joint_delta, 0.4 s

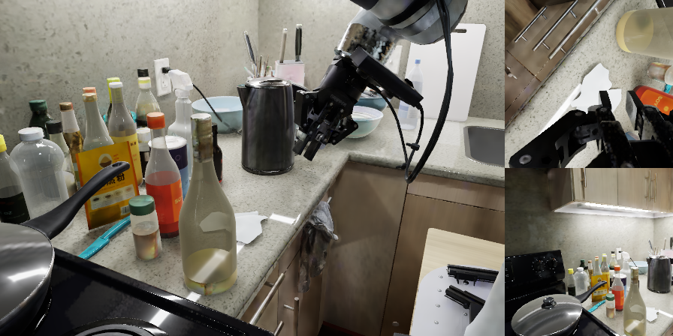R joints -5 -31 -28 -163 26 138 -6, 357 -109 187, 33 39 -86, 58 63 51, 22. Camera 159 469 422, 43 -81 -41, -88 -47 0

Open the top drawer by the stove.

R551560430455640587467501
